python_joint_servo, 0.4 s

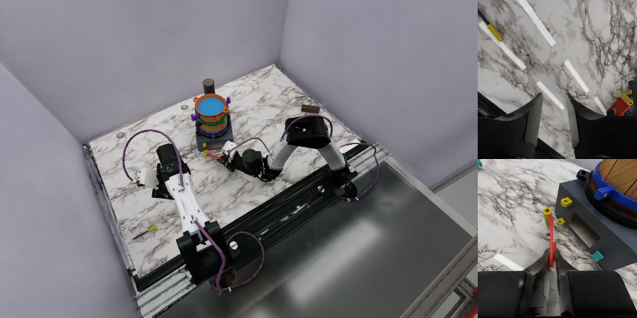R joints 57 125 50 67 28 -8, 341 76 43, 87 48 -14, 50 -85 19, 8. L joints -7 69 55 -54 -20 -61, 256 310 127, 38 31 -87, 82 -55 16, 38. Camera -183 311 940, 45 -29 -85, -54 -84 0
right.servo_j([0.999, 2.174, 0.867, 1.165, 0.492, -0.140])
right.gripper.move(0.008)
left.servo_j([-0.117, 1.213, 0.965, -0.948, -0.355, -1.064])
left.gripper.move(0.038)

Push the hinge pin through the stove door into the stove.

right.servo_j([1.000, 2.174, 0.869, 1.170, 0.505, -0.138])
right.gripper.move(0.000)
left.servo_j([-0.004, 1.309, 0.837, -0.902, -0.594, -1.296])
left.gripper.move(0.037)
